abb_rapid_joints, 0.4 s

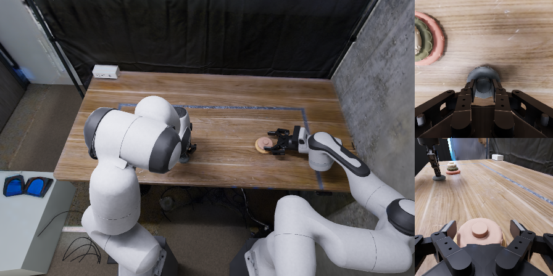R joints -98 86 63 -124 -16 140 -149, 526 -295 48, 30 88 -36, 95 -32 1, 85. L joints -35 16 16 -145 -14 160 -52, 438 118 40, 0 -1 -100, 0 -100 1, 25. Camera -157 15 1114, 54 -1 -84, 2 -100 2
T_ROB_R: MoveAbsJ [-97.7,85.6,63.4,-124.2,-15.9,140.3,-148.6], vmax, fine, tool0;
T_ROB_R: g_MoveTo 84.7;
T_ROB_L: MoveAbsJ [-35.0,16.1,16.0,-144.9,-13.6,160.1,-51.9], vmax, fine, tool0;
T_ROB_L: g_MoveTo 25.4;

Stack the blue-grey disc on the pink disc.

T_ROB_R: MoveAbsJ [-97.6,82.2,67.4,-130.7,-16.9,141.0,-143.5], vmax, fine, tool0;
T_ROB_R: g_MoveTo 84.9;
T_ROB_L: MoveAbsJ [-37.5,9.1,19.3,-144.6,-7.0,152.8,-57.1], vmax, fine, tool0;
T_ROB_L: g_MoveTo 0.0;
